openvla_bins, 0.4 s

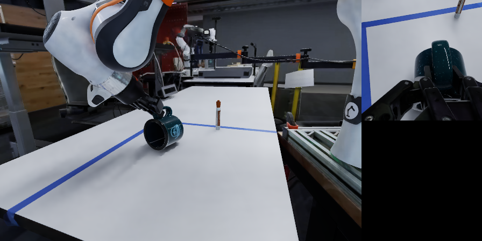R -76 -26 627, 48 43 77, 80 14 -58, 32. Camera 275, -3 -96 -29

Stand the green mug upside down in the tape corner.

130 128 131 83 120 161 95
